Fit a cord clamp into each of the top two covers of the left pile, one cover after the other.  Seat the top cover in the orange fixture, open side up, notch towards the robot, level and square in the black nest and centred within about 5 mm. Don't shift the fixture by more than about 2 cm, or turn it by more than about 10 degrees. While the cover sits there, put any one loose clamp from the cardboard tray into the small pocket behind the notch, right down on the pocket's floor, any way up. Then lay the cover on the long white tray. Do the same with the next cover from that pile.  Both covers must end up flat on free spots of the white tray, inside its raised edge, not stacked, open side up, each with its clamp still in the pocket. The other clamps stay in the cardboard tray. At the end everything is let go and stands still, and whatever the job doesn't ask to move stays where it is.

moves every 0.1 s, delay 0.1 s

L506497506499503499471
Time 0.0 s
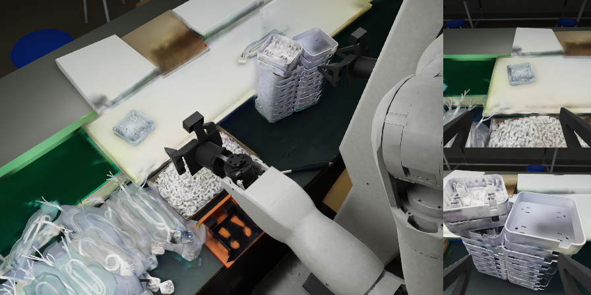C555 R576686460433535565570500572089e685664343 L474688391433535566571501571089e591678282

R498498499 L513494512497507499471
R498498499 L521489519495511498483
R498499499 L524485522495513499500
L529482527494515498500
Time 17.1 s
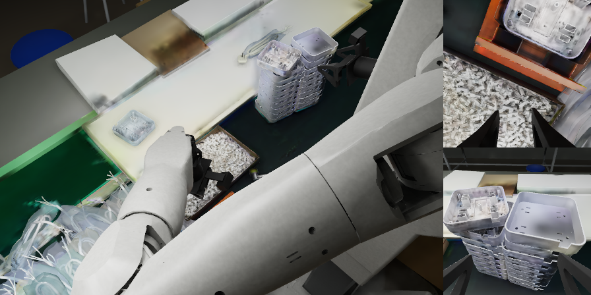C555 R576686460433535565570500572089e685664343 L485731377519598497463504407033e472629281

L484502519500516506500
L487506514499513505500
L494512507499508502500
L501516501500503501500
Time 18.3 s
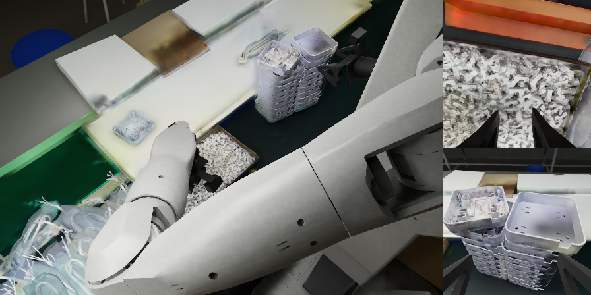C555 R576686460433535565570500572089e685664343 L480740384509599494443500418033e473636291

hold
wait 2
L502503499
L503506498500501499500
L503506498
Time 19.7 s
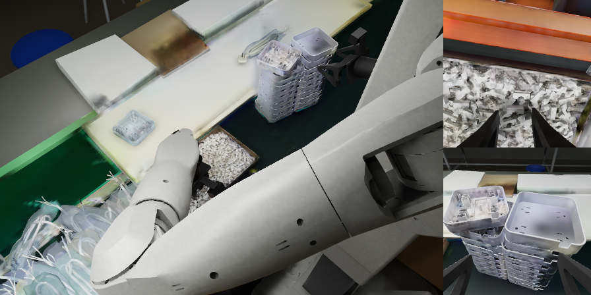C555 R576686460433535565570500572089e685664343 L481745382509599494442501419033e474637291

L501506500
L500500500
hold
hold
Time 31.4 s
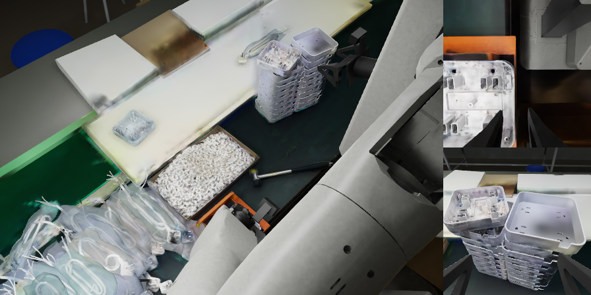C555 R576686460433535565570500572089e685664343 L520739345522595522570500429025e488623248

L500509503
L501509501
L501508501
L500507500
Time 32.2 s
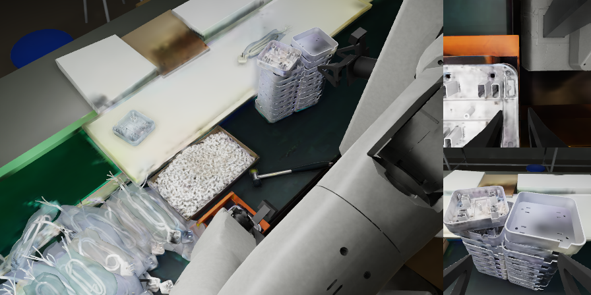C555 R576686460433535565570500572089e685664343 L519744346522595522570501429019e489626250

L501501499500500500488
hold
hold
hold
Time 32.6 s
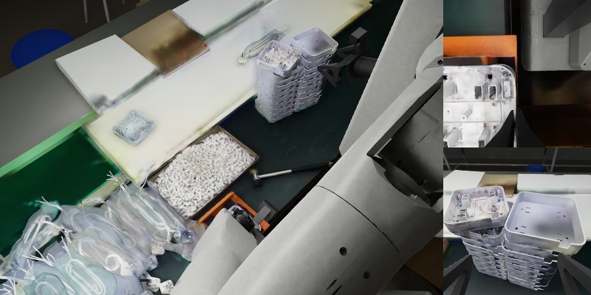C555 R576686460433535565570500572089e685664343 L520744346522595522570501428002e489626249

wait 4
L498492499
L496484498
L496475499
L495470498
L495466501
L495462502
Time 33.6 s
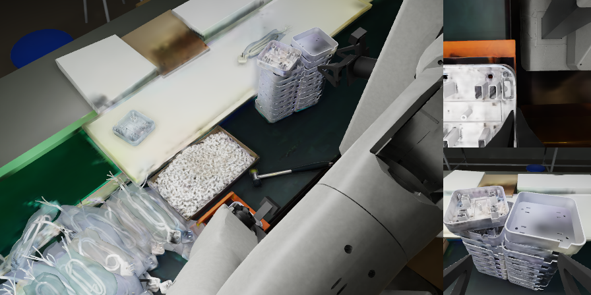C555 R576686460433535565570500572089e685664343 L520736345522595522570501428002e488621248

L488469520
L481478536
L472489556
L472495566
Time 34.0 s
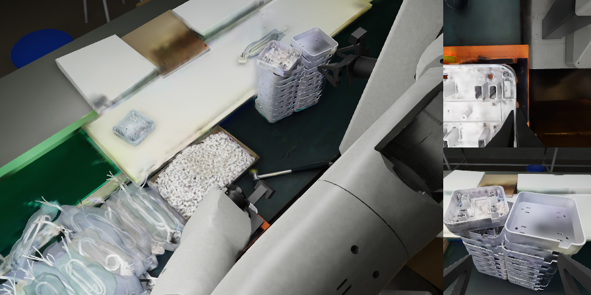C555 R576686460433535565570500572089e685664343 L515726353522595521570499428002e485619250

L471498571
L469498573e498546545
L468496575e498543550
L469498575
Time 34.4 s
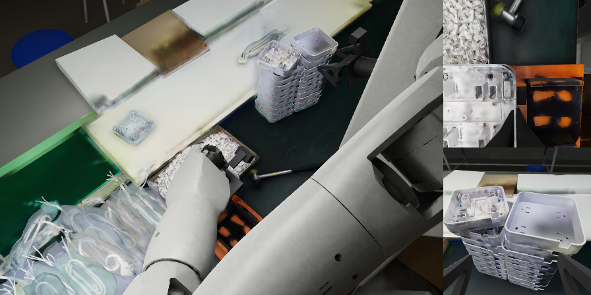C555 R576686460433535565570500572089e685664343 L503725378522595521570500428002e483634265

L471499575
L468496579502499501499
L467494581
L467494579e498520571
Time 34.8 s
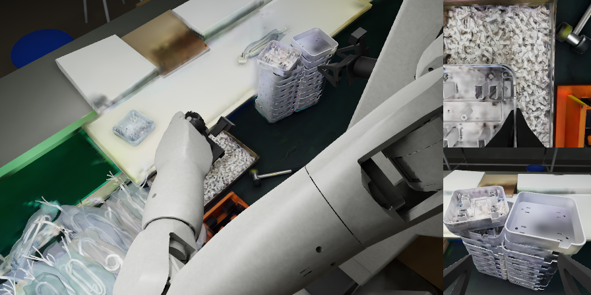C555 R576686460433535565570500572089e685664343 L491726403521595521571500429002e482646286

L469495576e500516570
L472496574e502512571
L475498568e504507567
L476499563e505503564
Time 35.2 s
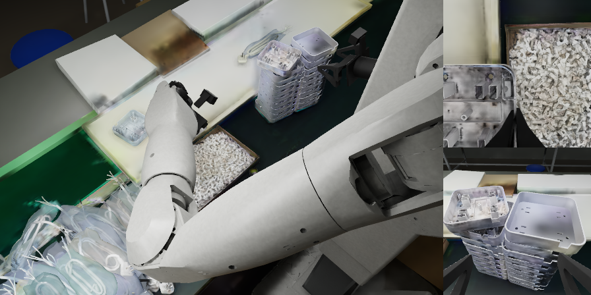C555 R576686460433535565570500572089e685664343 L479727427521595521571500430002e482652310

L484510544
L493522526
L500528509
L502527500
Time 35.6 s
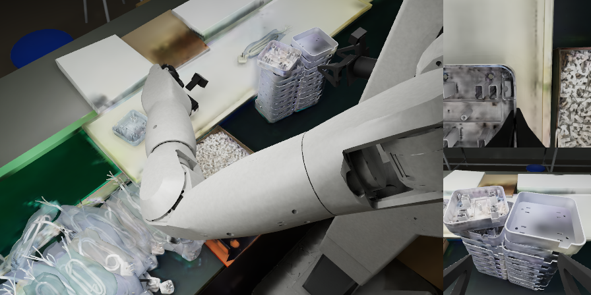C555 R576686460433535565570500572089e685664343 L473731444521595524571502429002e484653328

L501514499
L499503500
L498498502
L500496503
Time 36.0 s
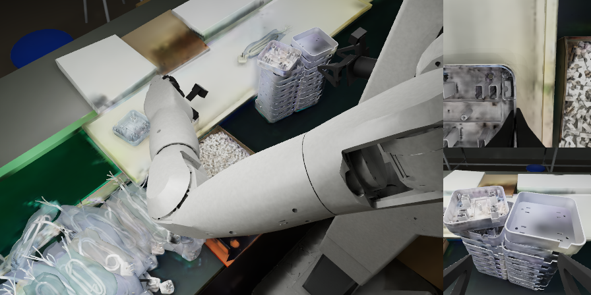C555 R576686460433535565570500572089e685664343 L473739442521595521571500430002e486655329

L500497502
L500498501
hold
hold
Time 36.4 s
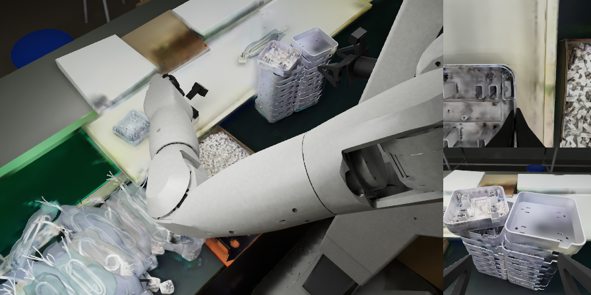C555 R576686460433535565570500572089e685664343 L473738442521595522571501429002e486655329

L500502500
L499504500
L500507500
L500508500
L501509500
L501509499
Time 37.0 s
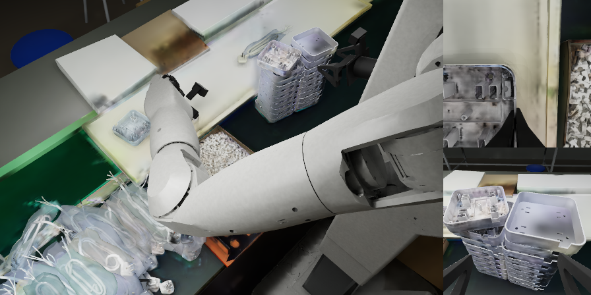C555 R576686460433535565570500572089e685664343 L473739443521595523571501429002e487656330

L502509499
L502509499
L502510498
L502510498
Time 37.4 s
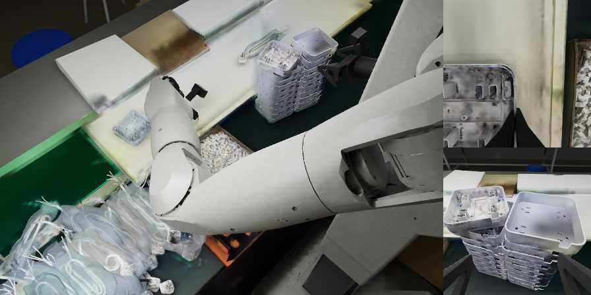C555 R576686460433535565570500572089e685664343 L473741444521595523571502429002e487656331

L500500500
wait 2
L500504498
L500504498500500500525
L500503498500500500525
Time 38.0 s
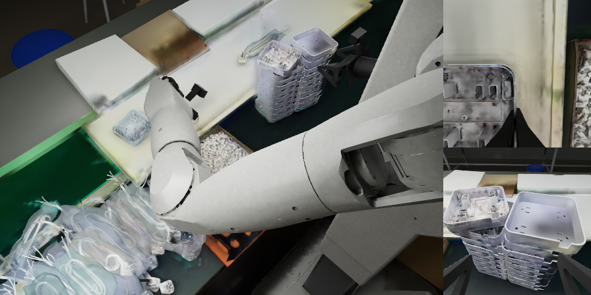C555 R576686460433535565570500572089e685664343 L472741444521595523571501429005e488656331

L501501499500500500519
hold
hold
hold
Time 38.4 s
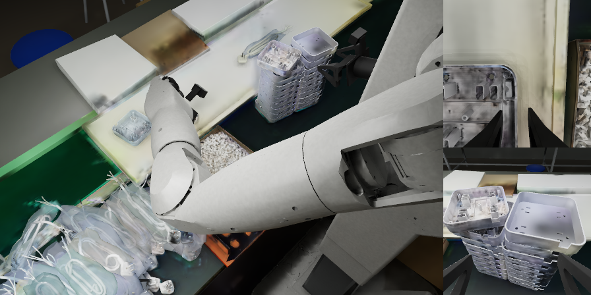C555 R576686460433535565570500572089e685664343 L472741444521595523571502429026e487656331

hold
L500492499
L500483499
L502471500
L500466499500499499500
L506457501503498498500
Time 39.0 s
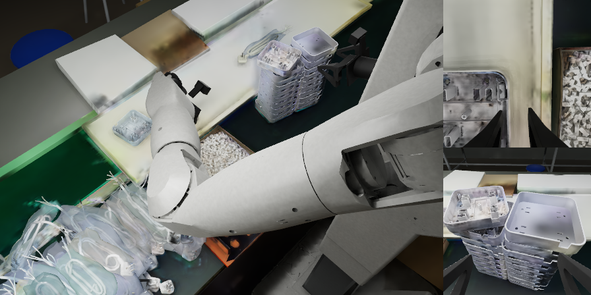C555 R576686460433535565570500572089e685664343 L475735443522595522570500428026e486655329

L514452503506496496500
L526448500507496494500
L533449497506496494500
L537447496507496493500
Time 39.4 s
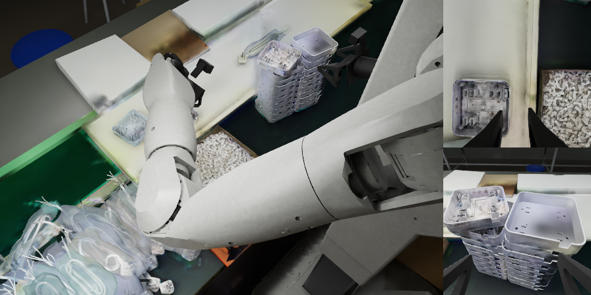C555 R576686460433535565570500572089e685664343 L482714445526591531574502433026e483653322

L537444498508495493500e505507478
L539444499508495493500e508509482
L543447500507495493500
L554457505505496494500
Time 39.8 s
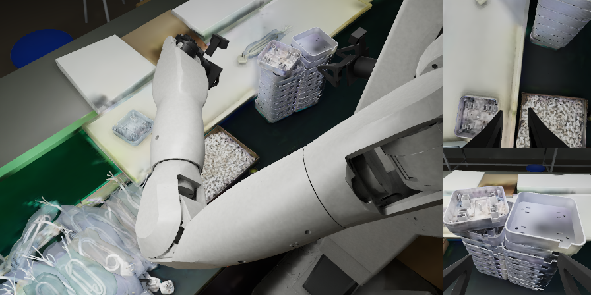C555 R576686460433535565570500572089e685664343 L496691446531585543579502439026e485655315

L560464510504496496500
L568475519503497497500
L575484523501499498500
L566490522497499500500e438420550
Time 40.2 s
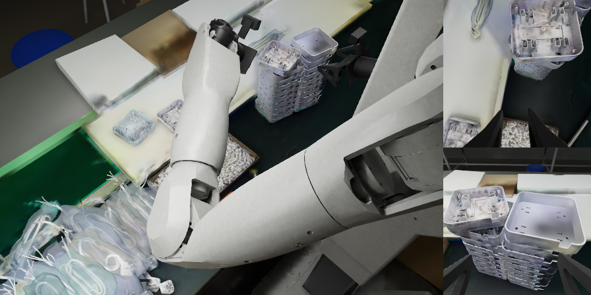C555 R576686460433535565570500572089e685664343 L521681449535580549581500442026e487657317

L553486530498494505500e441414564
L559490529496493505500e450416573
L573497526494494504500e463425581
L573503524493493505500e476437580
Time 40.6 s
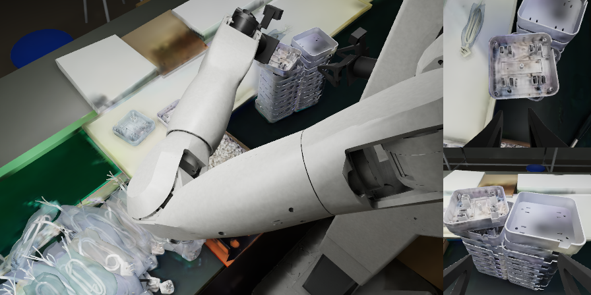C555 R576686460433535565570500572089e685664343 L532677456535579551582501443026e479647327

L573504523493494505500e487447580
L559509518494495506500e491454569
L543513512496496506500e493461555
L527514507497498504500e494468538
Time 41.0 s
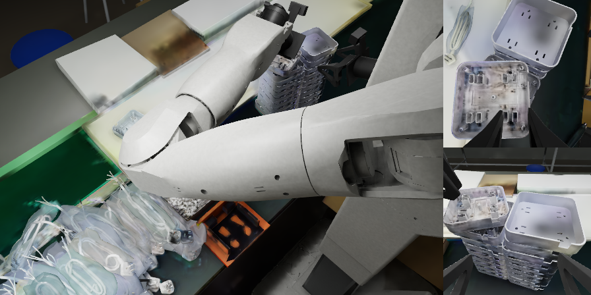C555 R576686460433535565570500572089e685664343 L549680461532581549584499446026e475637341

L511510505499499503500e494475523
L500504505
L495502505
L497504502
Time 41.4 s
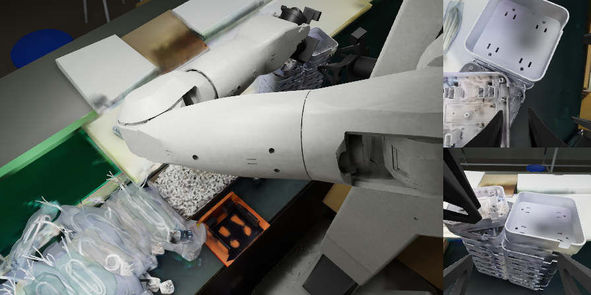C555 R576686460433535565570500572089e685664343 L556684462530583547584500446026e474630350

L498502500e497493502
Le497493502
L499498501
L498496504
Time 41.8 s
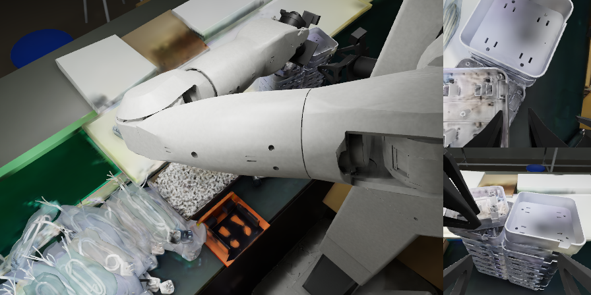C555 R576686460433535565570500572089e685664343 L555686461529583547584500446026e473629351

L499497502
hold
hold
hold
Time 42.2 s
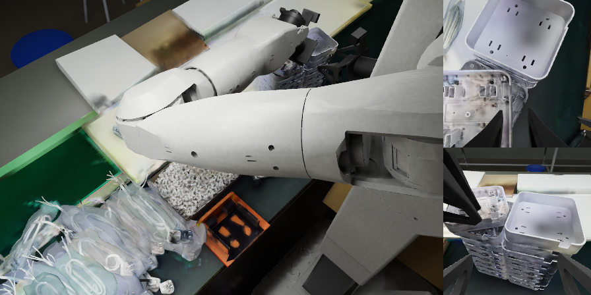C555 R576686460433535565570500572089e685664343 L555685462529583547585501447026e473628351

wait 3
L498504502
L497508503
L496509503
L498509501
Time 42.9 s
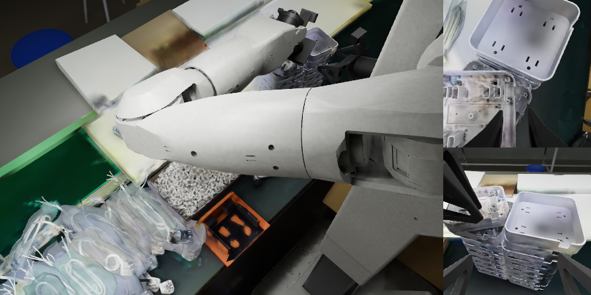C555 R576686460433535565570500572089e685664343 L554686463529583548585501447026e473628351

L500508500e499497502
L501508499e499497502
L500507500
L500505502
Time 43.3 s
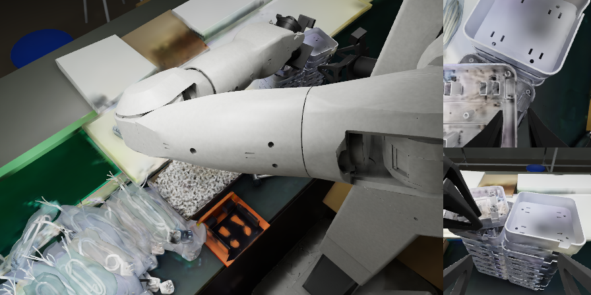C555 R576686460433535565570500572089e685664343 L553690462529583547585501447026e473628351

L501503501500500499475
L502502500500500499475
L502501499500501500488
hold
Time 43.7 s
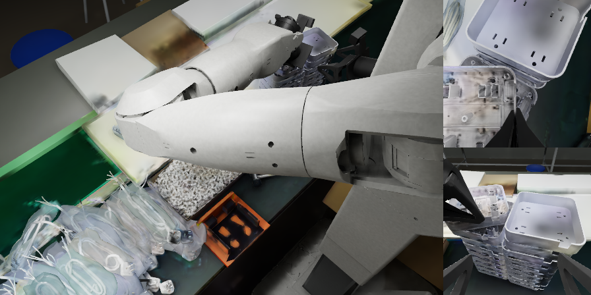C555 R576686460433535565570500572089e685664343 L553690463529583548585500447002e473628351

hold
L501502499
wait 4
L500492500
L500483500
L495476494
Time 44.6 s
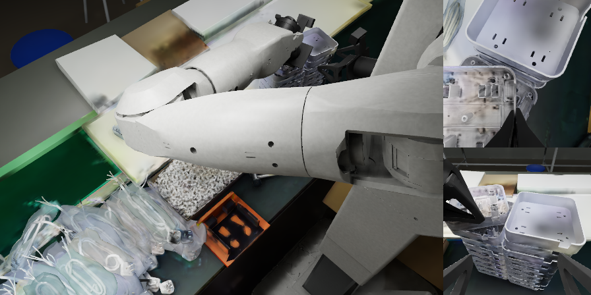C555 R576686460433535565570500572089e685664343 L553690463529583548585501447002e472627351

L491470490
L481480478
L473493469500500500499
L468500458
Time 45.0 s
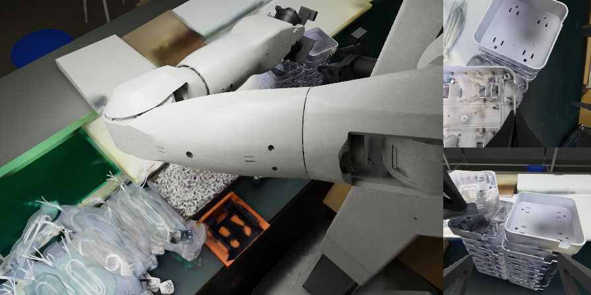C555 R576686460433535565570500572089e685664343 L551682457530583548584500446002e469623345

L465501454500501501499
L463499448
L459498445501501500499e487488427
L462503437501502500499e493493417
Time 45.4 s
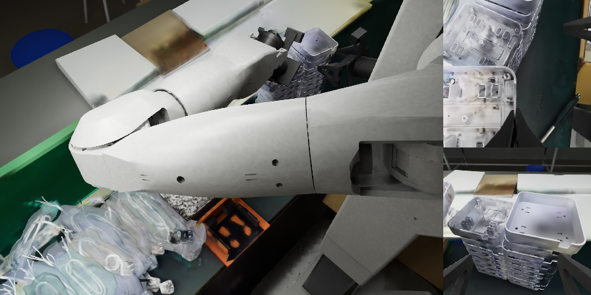C555 R576686460433535565570500572089e685664343 L540684438531584545582500443002e462618326

L463510428e499494409
L470520416499503499499e505495402
L473526409499504499499e512493398
L476532404499504500499e518492396
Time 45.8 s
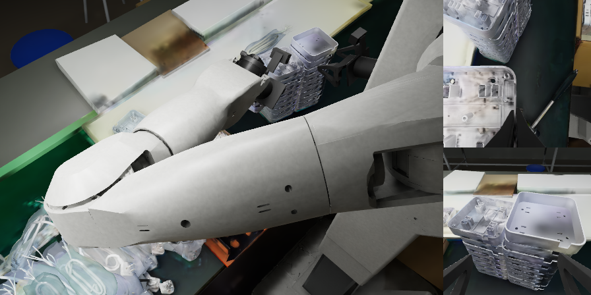C555 R576686460433535565570500572089e685664343 L531686421532583546580502440002e461617304

L480537399499504500499e525489395
L483541394498505500499e530485396
L485543390498506500499e534480399
L486544387497506501499e536474404
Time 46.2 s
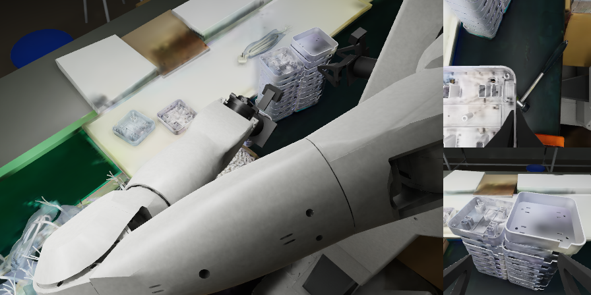C555 R576686460433535565570500572089e685664343 L526695398534583544577502437002e466615280

L485545386497506501499e538469411
L486543389496506502499e536466421
L488542392496506502499e534465432
L490540402495505502499e529468446
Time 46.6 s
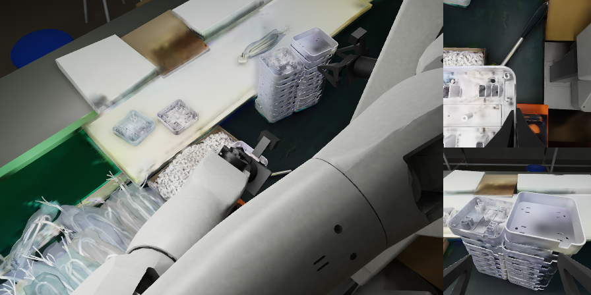C555 R576686460433535565570500572089e685664343 L523707372536584541574502432002e475610259

L491538412496505501499e524472457
L493540430496503501499e518484472
L497540446497502501499e512495484
L500537464e507505493
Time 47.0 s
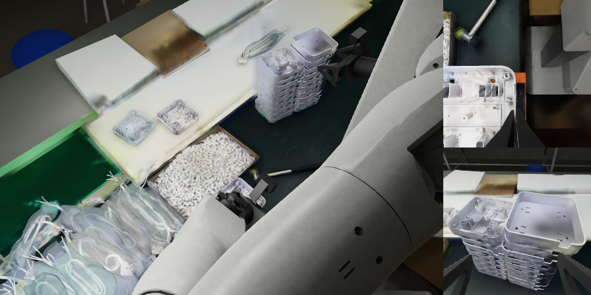C555 R576686460433535565570500572089e685664343 L521717351536586537570502429002e481604247

L503531479
L505519493
L503510503
L500506505
